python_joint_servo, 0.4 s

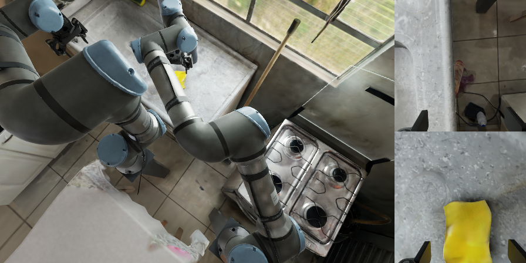R joints -27 -152 -30 -99 96 210, 459 384 991, -18 -11 -98, -53 85 0, 87. L joints -11 -84 -110 -74 90 -190, 220 705 1143, 1 2 -100, -100 3 -1, 88. Camera 91 -25 1821, 22 17 -96, 61 -79 0
right.servo_j([-0.465, -2.648, -0.518, -1.722, 1.676, 3.670])
right.gripper.move(0.087)
left.servo_j([-0.197, -1.469, -1.921, -1.298, 1.567, -3.323])
left.gripper.move(0.088)

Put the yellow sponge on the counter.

right.servo_j([-0.466, -2.654, -0.495, -1.741, 1.676, 3.669])
right.gripper.move(0.088)
